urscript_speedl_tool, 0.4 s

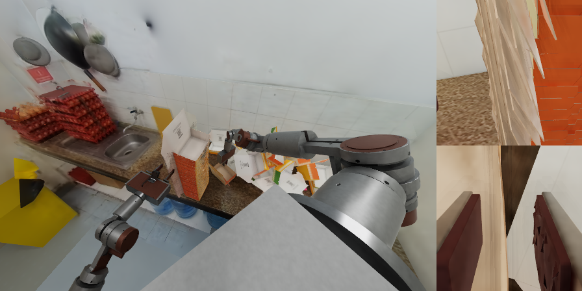R 60 893 735, -6 100 1, 73 4 68, 20. L -247 555 420, 34 17 92, 92 16 -37, 58. Base. Head -36 43. Camera 951, 0 68 73, 100 -1 0

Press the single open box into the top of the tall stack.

speedl(in_tool([0.000, 0.000, 0.000, 0.00, 0.00, 0.00]), a=5) # right
rq_move(199) # right
speedl(in_tool([0.013, 0.000, 0.002, 0.00, 0.01, -0.01]), a=5) # left
rq_move(83) # left
set_base([0.000, 0.000, 0.000])
set_head([0.00, 0.00])
